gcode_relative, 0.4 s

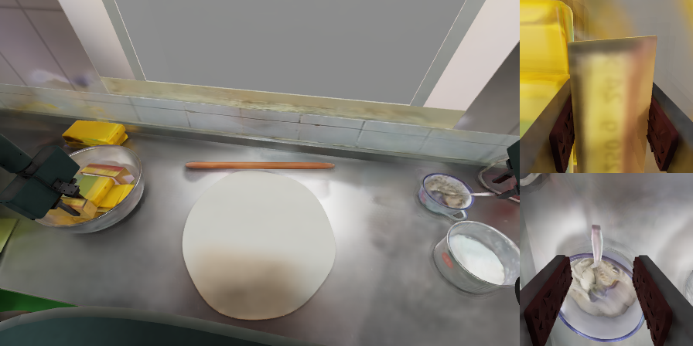R 636 -522 132, 23 -4 -97, -97 -2 -23, 35. L 407 541 106, 3 -17 -99, -100 -8 -1, 29. Base. Head 10 50. Camera 158 11 648, 63 12 -77, 18 -98 -1

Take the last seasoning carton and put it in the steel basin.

T1 G91 G1 X0.0 Y-1.1 Z0.1 A0.0 B0.0 C0.0 S34.4
T2 G91 G1 X5.0 Y1.3 Z-39.0 A0.0 B0.1 C0.1 S16.3
